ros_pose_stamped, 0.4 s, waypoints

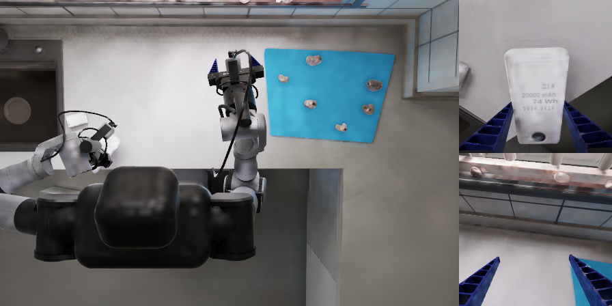R 440 -222 197, 79 11 -60, 16 -99 3, 103. L 140 246 47, -1 0 -100, -63 -77 1, 70. Camera 234 -191 1417, -7 -2 -100, 0 -100 2
right_pose: {position: {x: 0.4399, y: -0.2217, z: 0.1975}, orientation: {x: -0.891, y: -0.076, z: -0.446, w: 0.023}}
right_gripper: {position: 0.1034}
left_pose: {position: {x: 0.1402, y: 0.2458, z: 0.0471}, orientation: {x: 0.942, y: -0.336, z: -0.006, w: 0.003}}
left_gripper: {position: 0.0696}

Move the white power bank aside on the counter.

left_pose: {position: {x: 0.1345, y: 0.2320, z: 0.0479}, orientation: {x: 0.879, y: -0.476, z: -0.010, w: 0.007}}
left_gripper: {position: 0.0540}
